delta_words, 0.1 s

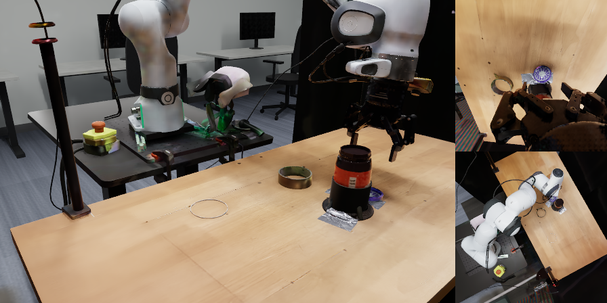R 315 304 771, -12 99 -5, 70 5 -72, 88. Camera 399, 0 36 93, 100 0 0

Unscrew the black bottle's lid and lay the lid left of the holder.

R right 2 down 4 near 1 tipaway 0 close 1
